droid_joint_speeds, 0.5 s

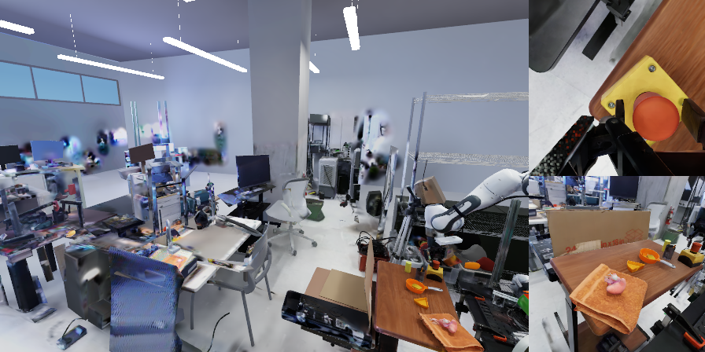R joints -6 23 -18 -123 14 134 16, 474 -203 84, -14 13 -98, 77 63 -2, 56. Camera 747 1379 888, 46 -86 -22, -88 -47 0

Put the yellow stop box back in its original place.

[0.01, 0.01, -0.01, 0.01, 0.00, -0.01, 0.01, 0.36]
